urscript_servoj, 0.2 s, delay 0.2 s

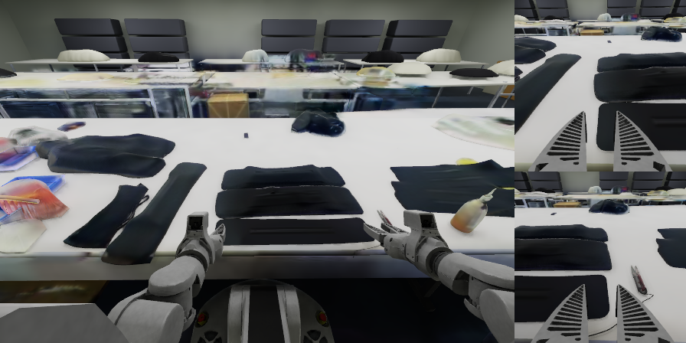R joints -115 -6 24 -137 8 -48 19, 237 -366 56, 87 2 -50, 2 -100 0, 50. L joints 119 -2 13 -143 4 48 11, 231 164 59, 87 1 -49, 1 -100 -1, 50. Base. Camera -234 25 576, 84 -1 -54, -1 -100 0
servoj([-2.0111, -0.0989, 0.4223, -2.3841, 0.1381, -0.8312, 0.3384]) # right
rq_move(148) # right
servoj([2.0688, -0.0290, 0.2238, -2.4901, 0.0664, 0.8457, 0.1853]) # left
rq_move(149) # left
set_base([0.000, 0.000, 0.0000])

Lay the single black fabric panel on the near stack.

servoj([-2.0046, -0.1048, 0.4243, -2.3753, 0.1381, -0.8291, 0.3399]) # right
rq_move(149) # right
servoj([2.0674, -0.0290, 0.2208, -2.4816, 0.0638, 0.8404, 0.1853]) # left
rq_move(148) # left
